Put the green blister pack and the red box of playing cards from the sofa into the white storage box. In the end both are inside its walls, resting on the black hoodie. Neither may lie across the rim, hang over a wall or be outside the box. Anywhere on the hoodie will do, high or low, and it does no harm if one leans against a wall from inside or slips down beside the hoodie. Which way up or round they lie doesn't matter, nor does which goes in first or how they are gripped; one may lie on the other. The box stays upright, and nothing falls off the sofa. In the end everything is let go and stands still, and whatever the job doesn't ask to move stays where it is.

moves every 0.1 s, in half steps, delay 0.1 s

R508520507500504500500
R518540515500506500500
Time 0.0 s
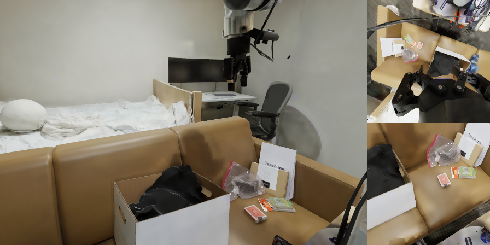C516 R549520411510599503433509426089e598439304

R530564524500510500500
R538580534500512500500
R542588536500514500500
R543590538501514502500
R542588536501514502500
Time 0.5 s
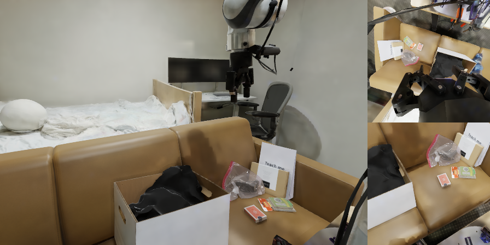C516 R554534415510600501429508430089e596439308

R543586535503514501500
R542584536502516499500
R542584536502516499500
R542584536502514499500
R542586536502514499500
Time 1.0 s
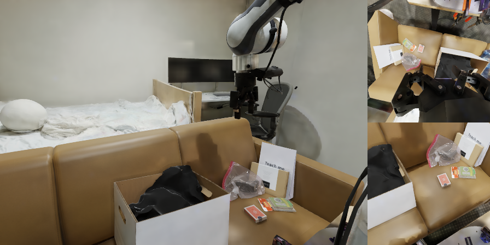C516 R561548421509600500423507436089e593439316

R542586536502514499500
R542586536500514500500
R542586536500516500500
R540588537501516502500
R538588538501516502500
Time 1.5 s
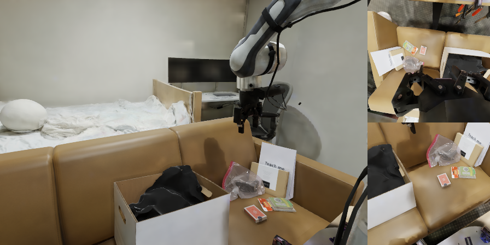C516 R569564426510599498419507442089e589441326

R536588535499516503500
R534588536499516503500
R534588538500516504500
R533588541500516504500
R533588541499514503500
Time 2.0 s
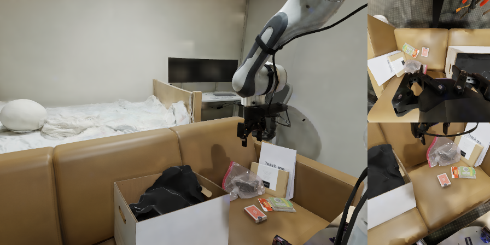C516 R576581431509600497413507450089e585445339

R533590541501512502500
R533592541501512502500
R532594539499512503500
R531594538499512503500
R528594537499512503500
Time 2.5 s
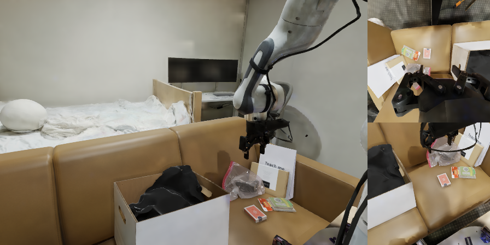C516 R582598435509600496409506459089e581452353

R525596536499512503500
R522598534499512503500
R519600533502508503500
R518602531
R516602528
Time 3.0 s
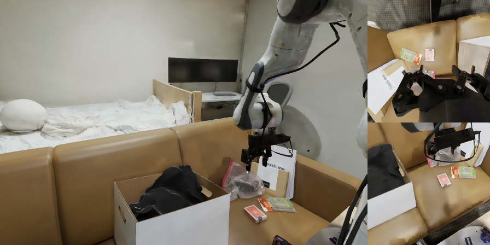C516 R588615438509599494406506466089e579462366

R515602526
R514602524
R514602524
R513602523
R510604522
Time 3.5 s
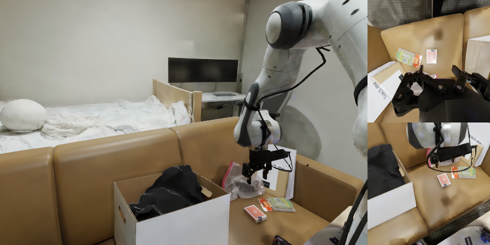C516 R591633440509599494406506466089e580475377

R509604520
R508606518
R507604517
R505598516
R503578517
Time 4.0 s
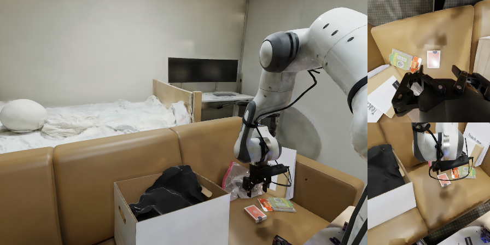C516 R594651440509599494406506466089e581489385

R502566515
R500554516
R499546514
R498538513
R500534512
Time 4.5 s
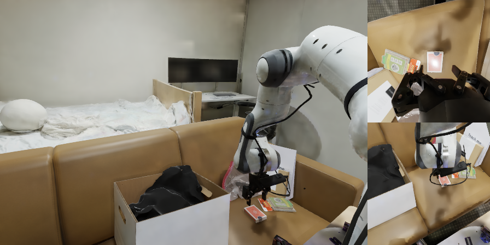C516 R595662440509599494406506466089e581499389

R499530510
R499522510
R499520510
R498520508
R498522508
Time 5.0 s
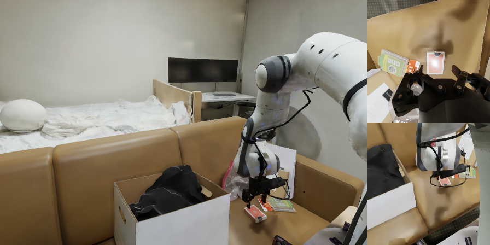C516 R595666441509599494406506466089e582503390

R498520508
R498514508
R498510508
R498506508
R498504508
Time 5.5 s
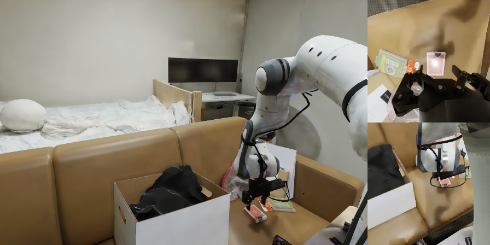C516 R595668441509599494406506466089e582505390

R498504508
R499504505
R499504503
hold
hold
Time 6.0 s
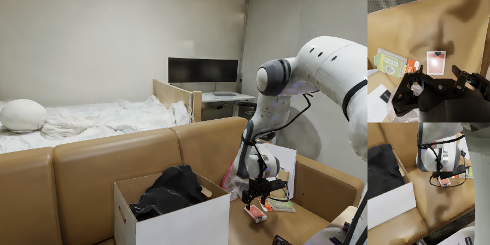C516 R595669441507600495406505466089e583506391

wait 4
R503504501497500499500
R504510502
R504512502496500500500
R505516501494500501500
R506518499492498502500
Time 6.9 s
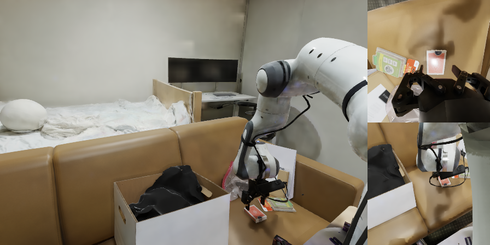C516 R595670442507600495406505466089e583507391

R506516499492500502500
R505518497492500502500
R502518496494500501500
R501516495
R499518494
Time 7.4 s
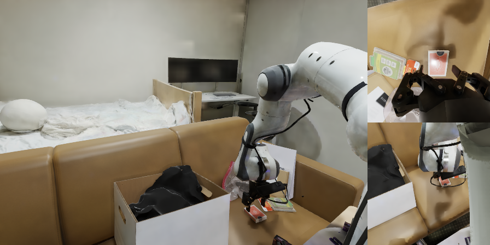C516 R596673443506600494406504466089e584510391

R499518494
R499516494
R501518495
R501518495
R502516496
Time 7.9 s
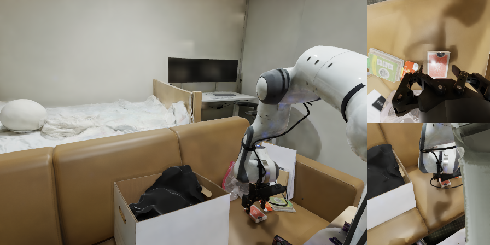C516 R596676442506600494406503466089e585512392

R501512497
R501506497
hold
hold
hold
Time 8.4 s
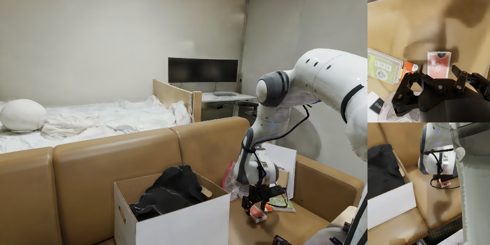C516 R596678442506600494406503466089e585514392

R501500497496500500460
R500500496496500500460
R501500497498500501460
R501500497498500501460
R501500497500498500460
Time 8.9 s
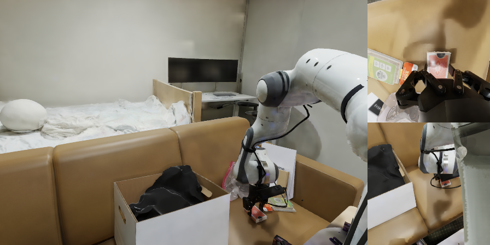C516 R596678442505600492406502466066e585514392

R501500497500498500460
R501500497500498500460
R501500497500498500460
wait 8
R501478497
R502454496
R499408494
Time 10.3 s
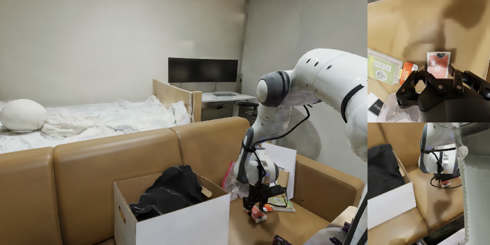C516 R596677442505600492406502466066e585511391

R497364490
R485330481
R486356476
R477350467
R461354460
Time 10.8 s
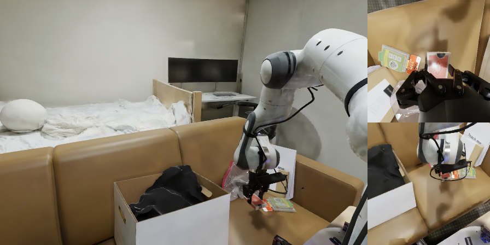C516 R594660445504600493406501466066e585498389

R447348459499498498490
R439356459500498500490
R438366460
R428372459500502500490
R417376460503502501490
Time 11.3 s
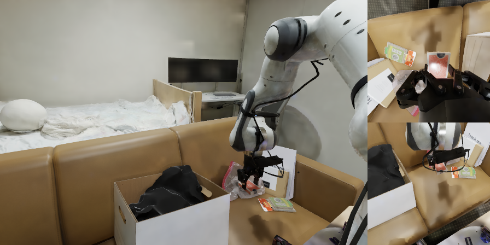C516 R583638443502600493407499463066e581480380

R404380461503502501490
R394382460504502502490
R396398460
R406412462501502502490
R417424465501504502490
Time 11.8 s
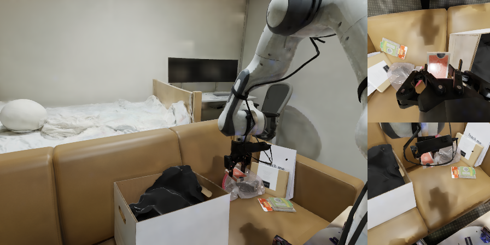C516 R564620440500600495408498461066e575467370

R421436467501504502490
R420444470503504501490
R418448469503504501490
R413454469503504501490
R410460469504504502490
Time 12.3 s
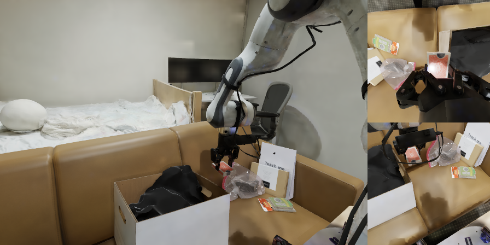C516 R547612438497600496409496460066e571462363

R410462471
R409468474502504503490
R406472478
R406476480502504503490
R404482481
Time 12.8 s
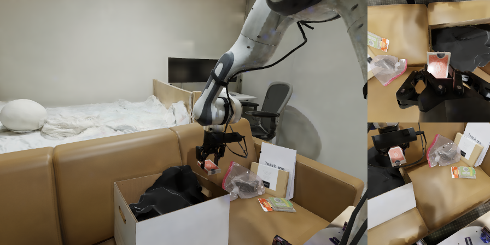C516 R530608434495600497409494458066e567461360

R402488482503504501490
R401496485503504501490
R401506488501504502490
R403516489501504502490
R407530491501504502490
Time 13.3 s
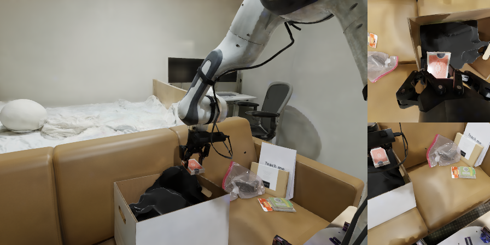C516 R512606430493600499410493457066e561462358

R408540493504504502490
R412552495504504502490
R416562498505504504490
R427570501505504504490
R438570505506506503490
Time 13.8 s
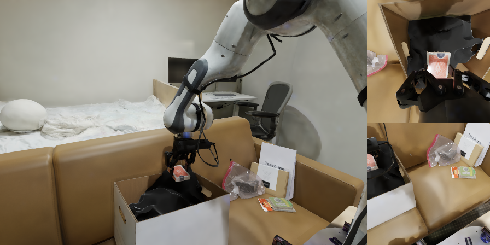C516 R497614427491600498411491456066e554469360

R451564507506506503490
R461554509506506503490
R468544509506506503490
R474534508506506503490
R476526507506506503490
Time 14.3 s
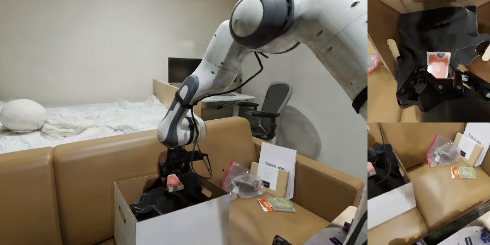C516 R491625427490600499411491455066e549478364

R478522506505506504490
R479520503505506504490
R481518504504506502490
R481516504504506502490
R483514503504506502490
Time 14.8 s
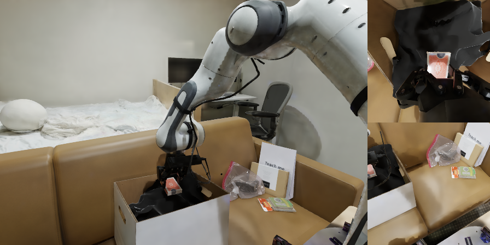C516 R489629427490599499411490455066e547481366

R483510503506506503490
R485506502506506503490
R488504503505506501490
R488500503504506502490
R488500503504506502490
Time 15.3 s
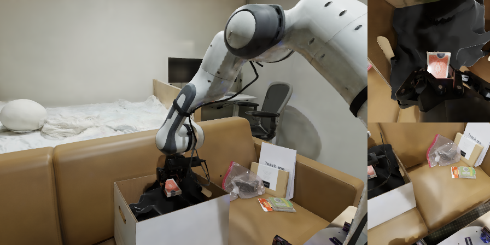C516 R489631427489599499411490455066e547483366

R489500502
R493500500
hold
hold
R506500503
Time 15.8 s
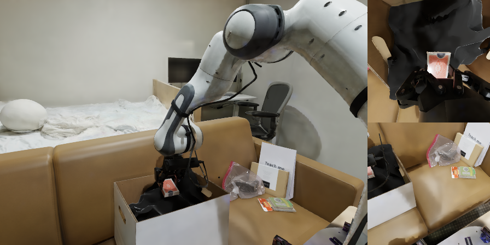C516 R486630427488599501410489457066e546483366

R506500503
R505500501
hold
hold
hold
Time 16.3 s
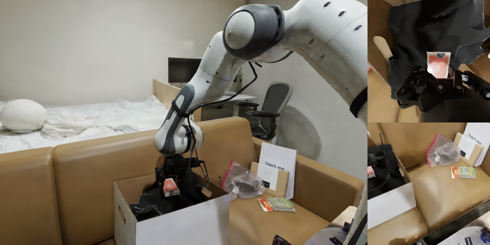C516 R487630428488599501410490458066e546483366

R501506497
R502512499
R502512499
R500516500
R499516503
R498514504
R496514505
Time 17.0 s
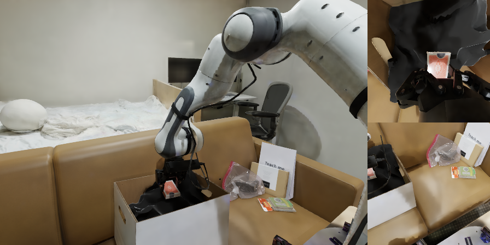C516 R488633427489599501410490458066e545484366

R496516505
R496514505
R496516505
R494518506
R494514506
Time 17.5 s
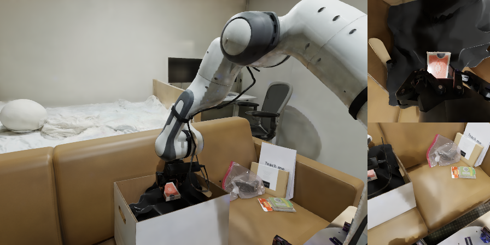C516 R488635427489599501410490458066e545486367

R494516506
R500500500
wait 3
R500500500500500500524
R500500500500500500524
R500498500500500500524
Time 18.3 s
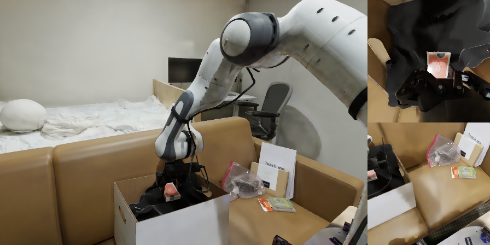C516 R488636427489599501410490458069e545486367

R502498499500500500516
R503484498500496500507
R508470498499494498500
R516432500499486498500
R525396499499482498500
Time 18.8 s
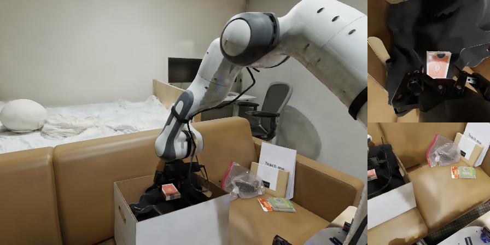C516 R488635428488599502410490457089e546485366

R548374500498476497500
R571364496497474495500
R591380494495474496500
R602402492494476494500
R608432491494476494500
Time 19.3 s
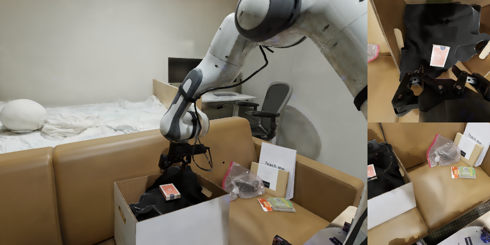C516 R494616432487599503416490446089e553473363

R608452491497476495500
R609470493497476495500
R608480495497476495500
R606484499498476497500
R604486500498476497500
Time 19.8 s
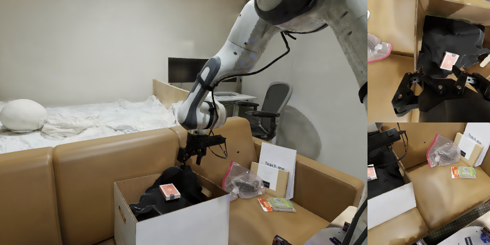C516 R512610435488599501423491437089e563465363

R601486504498476497500
R600486505499476498500
R598488506499474498500
R598492506501474497500
R598494506501476497500
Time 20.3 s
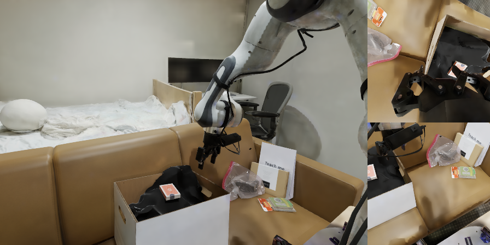C516 R531611439489599499431491428089e572464365

R596496507501476497500
R595498508501476497500
R594500511502476499500
R592504512502476499500
R590508513502476499500
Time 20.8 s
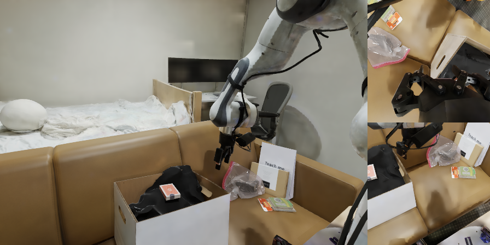C516 R550613442490599498441492420089e580463367

R590512515502476499500
R588518516502476499500
R586524517502476499500
R585528520502476499500
R585530523500476500500
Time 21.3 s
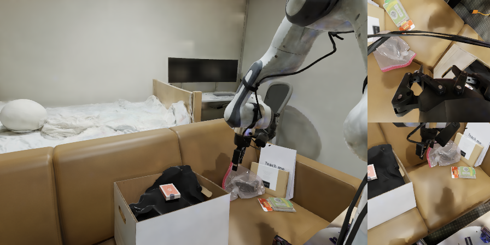C516 R568615444491600497451493413089e588464370

R583532528500476500500
R582534531502476499500
R581538532502476499500
R581540532501476502500
R582540534501476502500
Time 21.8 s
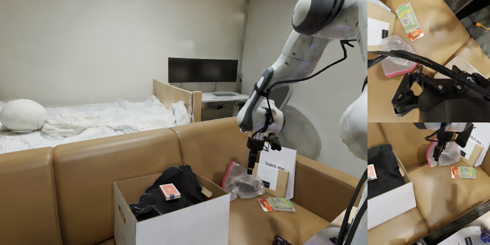C516 R585621447492600497462494408089e596468374

R584542534503476501500
R584542534502476499500
R583542535502476499500
R583542535500478500500
R584542534500478500500
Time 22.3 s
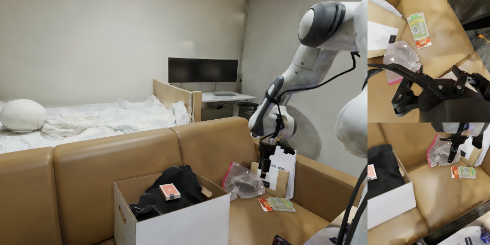C516 R603629452492600497475495403089e605476378

R586542533500478500500
R587544531498476501500
R588544528498476501500
R588546528497476499500
R582552527497478499500
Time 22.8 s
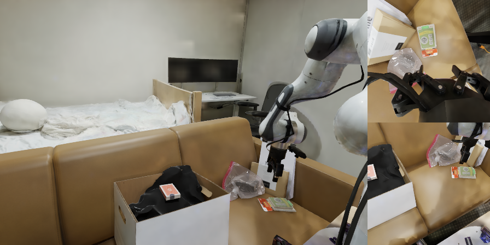C516 R617635456493600498485497401089e613483381

R578560527497478499500
R570570525497480499500
R564580523497480499500
R553590520496486500500
R544592516496490500500
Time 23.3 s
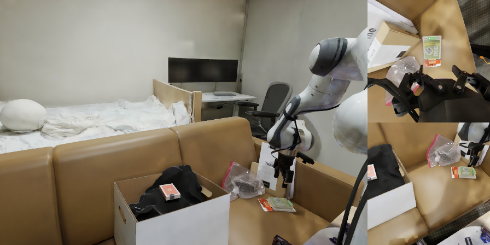C516 R630646459494600497496497400089e620495384

R533572513496494500500
R525564511
R520556511
R519550510
R517544506
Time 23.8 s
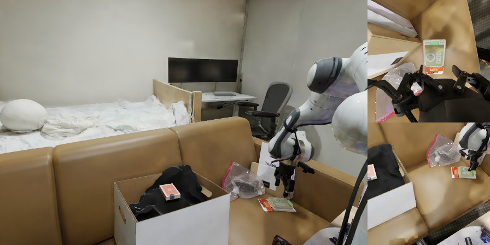C516 R634659460493600497498496400089e623507386

R516532504
R515526505
R514522504
R514522504
R513522502
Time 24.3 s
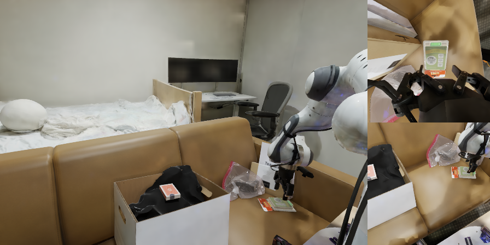C516 R634665460493600497498496400089e623513387

R512524500
R510524501
R510518501
R511512503
R511506503
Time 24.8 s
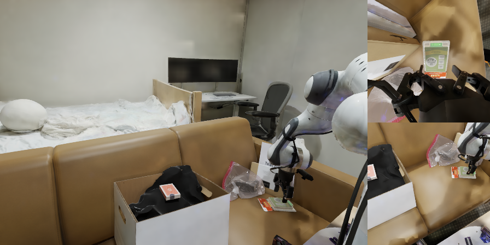C516 R634668460492600496498496400089e623516387

R511504503
R510502501
R510502501
R509502499
R506502499
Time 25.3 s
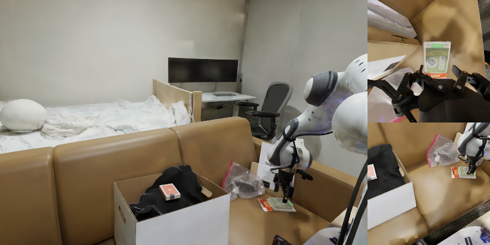C516 R635669461493600496500496400089e623517387

R503502498
hold
hold
hold
R496498500
